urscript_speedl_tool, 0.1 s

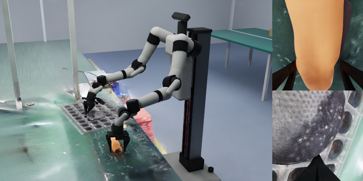R -318 799 1767, -25 82 -52, -49 -57 -66, 0. L -94 807 1334, -2 98 -18, 97 6 22, 67. Camera 826, 0 34 94, 100 0 0

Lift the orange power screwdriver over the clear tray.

speedl(in_tool([0.076, -0.013, -0.001, 0.00, 0.00, 0.00]), a=5) # right
rq_move(255) # right
speedl(in_tool([0.001, -0.001, -0.005, 0.00, 0.00, 0.00]), a=5) # left
rq_move(181) # left
